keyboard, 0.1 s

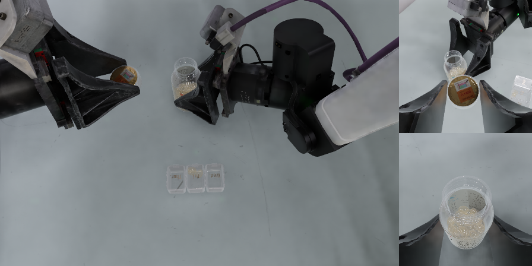R -33 422 315, -92 18 34, 35 0 94, 50. L -104 306 250, 89 12 44, 44 7 -90, 39. Camera 459, -2 88 48, 100 3 0

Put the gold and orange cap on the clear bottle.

R> x42 L> d9 w5 x39
